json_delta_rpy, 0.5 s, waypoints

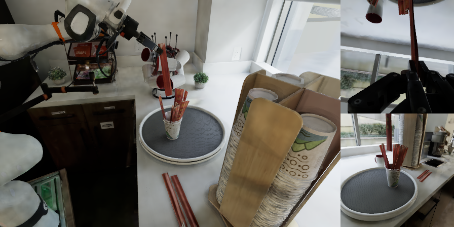R 594 133 430, 73 -34 -60, 34 93 -12, 7. Camera 251 -504 633, 43 70 -57, 85 -53 0

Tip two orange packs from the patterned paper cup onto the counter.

{"arm": {"position": {"x": -8.4, "y": 1.1, "z": 52.9}, "rotation": {"roll": 0.7, "pitch": 1.3, "yaw": -2.1}, "grip": 0.00}}
